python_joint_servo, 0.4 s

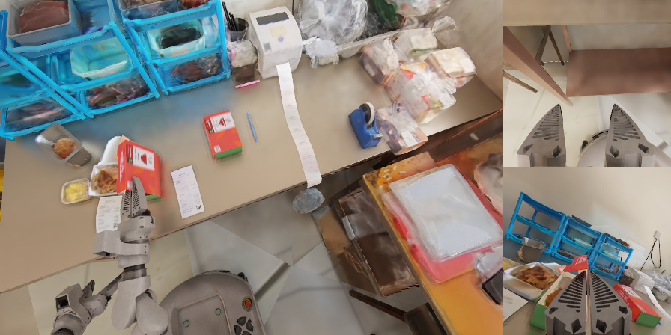R joints -47 -1 -35 -77 -16 -5 -42, 675 -61 122, 99 -12 0, -11 -90 41, 5. L joints 67 -1 1 -103 1 55 -1, 454 213 -175, 52 -2 -85, -2 -100 2, 119. Base. Camera 384 -345 725, 35 -11 -93, -31 -95 0
right.servo_j([-0.822, -0.013, -0.602, -1.336, -0.284, -0.081, -0.730])
right.gripper.move(0.005)
left.servo_j([1.161, -0.011, 0.014, -1.792, 0.011, 0.955, -0.014])
left.gripper.move(0.119)
base.move(0.000, 0.000, 0.000)

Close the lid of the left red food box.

right.servo_j([-0.855, -0.036, -0.619, -1.396, -0.321, -0.130, -0.719])
right.gripper.move(0.000)
